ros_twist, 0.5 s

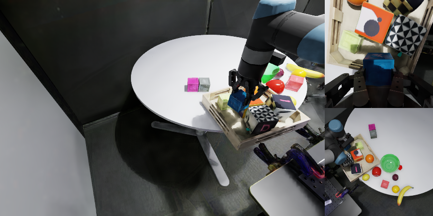R 411 137 145, 0 1 -100, -99 -11 0, 42. Camera 126 542 548, 66 -23 -71, -41 -91 -8

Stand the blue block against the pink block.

twist: {linear: {x: 0.272, y: 0.049, z: 0.007}, angular: {x: -0.01, y: 0.00, z: -0.50}}
gripper: {position: 0.002}
